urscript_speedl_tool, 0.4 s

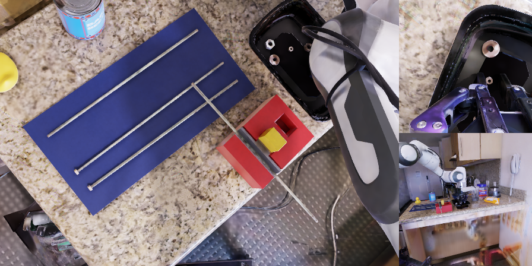R 366 689 202, 0 100 -1, -43 -1 -90, 22. Camera 708, 19 98 11, 98 -19 0

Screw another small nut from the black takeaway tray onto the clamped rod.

speedl(in_tool([0.000, 0.000, 0.002, 0.00, 0.00, 0.00]), a=5)
rq_move(191)
